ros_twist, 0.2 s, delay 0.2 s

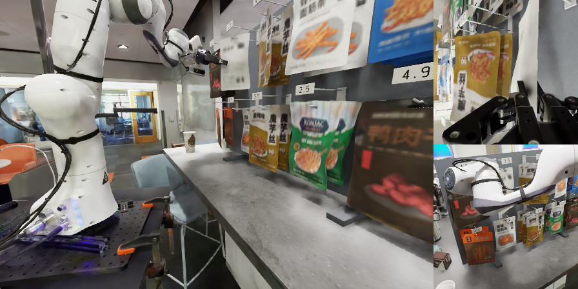R 495 372 520, 71 -60 -38, 64 76 0, 13. Camera 316 -531 291, 13 97 -19, 99 -14 -3

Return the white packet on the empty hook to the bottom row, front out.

twist: {linear: {x: 0.000, y: 0.001, z: 0.000}, angular: {x: 0.01, y: 0.01, z: 0.00}}
gripper: {position: 0.007}
